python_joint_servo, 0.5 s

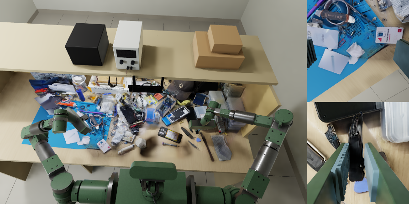R joints 22 61 -34 -100 97 61 63, 459 -303 45, 18 0 -98, 5 -100 1, 16. L joints -157 -45 125 -140 -91 124 -40, 356 404 229, 27 -3 -96, -65 -75 -15, 86. Camera -108 11 1195, 56 0 -83, 4 -100 3
right.servo_j([0.389, 1.070, -0.593, -1.746, 1.685, 1.058, 1.105])
right.gripper.move(0.016)
left.servo_j([-2.733, -0.784, 2.186, -2.440, -1.580, 2.160, -0.702])
left.gripper.move(0.086)

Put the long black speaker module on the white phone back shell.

right.servo_j([0.379, 1.424, -0.587, -1.395, 1.694, 1.236, 1.769])
right.gripper.move(0.001)
left.servo_j([-2.738, -0.791, 2.191, -2.435, -1.578, 2.162, -0.704])
